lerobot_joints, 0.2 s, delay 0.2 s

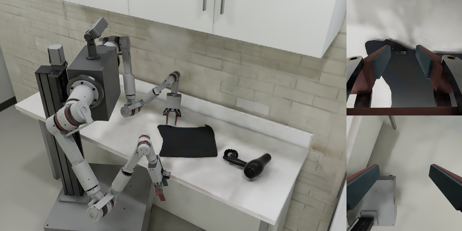R joints 123 -68 -83 -118 30 137 9, 387 -405 119, 24 2 -97, -1 -100 -2, 78. L joints -97 -108 116 -124 11 140 -115, 346 247 39, -9 -7 -99, 99 7 -9, 44. Camera 539 -1497 1290, -9 82 -56, 99 10 0
{"right_j1.pos": 122.9, "right_j2.pos": -67.5, "right_j3.pos": -83.2, "right_j4.pos": -118.2, "right_j5.pos": 29.7, "right_j6.pos": 137.3, "right_j7.pos": 9.0, "right_grip.pos": 100, "left_j1.pos": -96.5, "left_j2.pos": -108.3, "left_j3.pos": 116.2, "left_j4.pos": -124.3, "left_j5.pos": 11.5, "left_j6.pos": 140.2, "left_j7.pos": -114.7, "left_grip.pos": 56}

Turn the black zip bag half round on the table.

{"right_j1.pos": 123.1, "right_j2.pos": -67.4, "right_j3.pos": -83.0, "right_j4.pos": -118.0, "right_j5.pos": 29.9, "right_j6.pos": 137.3, "right_j7.pos": 8.8, "right_grip.pos": 100, "left_j1.pos": -96.2, "left_j2.pos": -105.1, "left_j3.pos": 118.3, "left_j4.pos": -124.6, "left_j5.pos": 6.6, "left_j6.pos": 139.6, "left_j7.pos": -119.8, "left_grip.pos": 58}
